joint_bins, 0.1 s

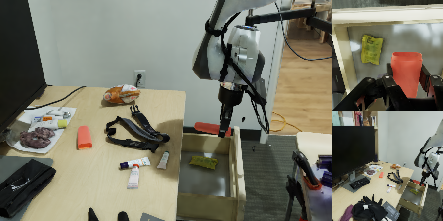R joints -42 41 -2 -126 43 170 -87, 340 -394 -5, 11 0 -99, -2 100 0, 41. Camera 315 563 631, 18 -84 -51, -98 -21 0

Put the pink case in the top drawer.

124 137 132 134 128 133 132 2
